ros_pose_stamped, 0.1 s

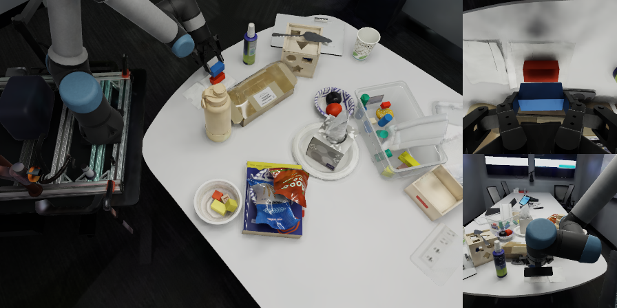R 412 233 87, 36 -41 -83, 75 66 0, 55. Camera 421 -687 1116, 3 46 -89, 100 -6 0
pose: {position: {x: 0.4123, y: 0.2330, z: 0.0868}, orientation: {x: 0.396, y: 0.872, z: -0.119, w: 0.263}}
gripper: {position: 0.0553}

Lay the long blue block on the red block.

pose: {position: {x: 0.4128, y: 0.2329, z: 0.0849}, orientation: {x: 0.397, y: 0.871, z: -0.121, w: 0.265}}
gripper: {position: 0.0154}
